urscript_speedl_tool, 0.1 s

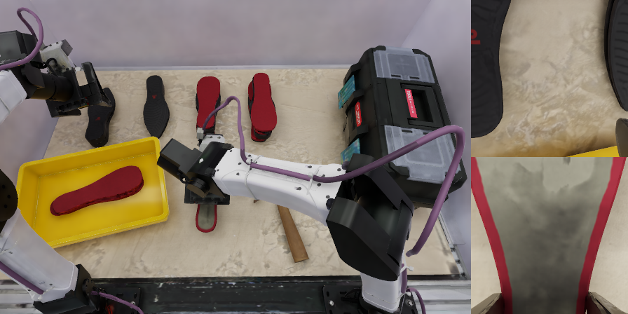R -69 633 236, -7 93 37, 100 7 0, 50. L -389 555 468, 10 79 61, 96 -23 15, 89. Camera 694, 0 87 49, 100 0 0

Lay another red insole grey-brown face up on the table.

speedl(in_tool([-0.013, -0.003, 0.031, 0.00, 0.00, 0.00]), a=5) # right
rq_move(226) # right
speedl(in_tool([0.046, -0.049, 0.030, 0.23, -0.15, 0.16]), a=5) # left
rq_move(1) # left
